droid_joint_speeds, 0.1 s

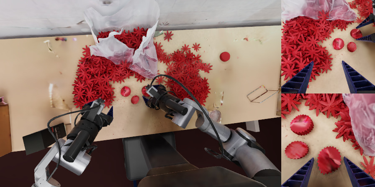R joints -24 -20 48 -100 -17 56 -81, 356 35 22, 43 47 -77, 73 -68 0, 73. L joints 24 79 -3 -135 50 30 79, 313 260 160, 57 -38 -73, -56 -83 0, 70. Camera 318 168 892, 4 -11 -99, -10 -99 10

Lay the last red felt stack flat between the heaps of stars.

[0.13, -0.35, -0.24, -0.81, -0.13, 0.52, 0.21, 0.29, 0.00, 0.00, 0.00, 0.00, 0.00, 0.00, 0.00, 0.32]
